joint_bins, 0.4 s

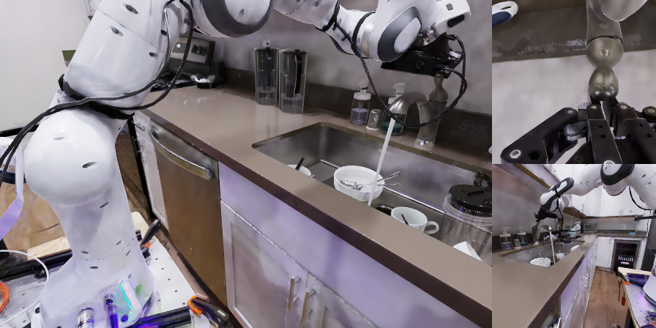R joints -12 36 1 -75 4 164 -5, 891 -177 227, 77 -13 -63, 16 99 0, 10. Camera -26 -490 364, 53 72 -46, 80 -60 -2

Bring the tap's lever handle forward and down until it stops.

128 128 128 129 128 127 129 30
